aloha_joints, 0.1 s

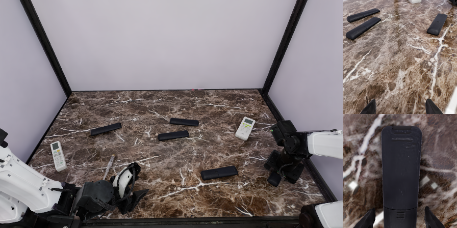R joints 12 75 31 -37 11 47, 211 -398 17, 18 -15 -97, -63 -77 0, 57. L joints -83 86 12 42 -32 -17, 128 99 57, 61 -65 -45, -73 -68 -1, 58. Camera -174 -20 663, 73 3 -68, 4 -100 -1
[-1.440, 1.509, 0.218, 0.736, -0.562, -0.296, 0.61, 0.204, 1.308, 0.546, -0.646, 0.188, 0.813, 0.59]

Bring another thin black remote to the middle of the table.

[-1.440, 1.509, 0.218, 0.736, -0.562, -0.296, 0.61, 0.186, 1.319, 0.558, -0.640, 0.192, 0.795, 0.61]
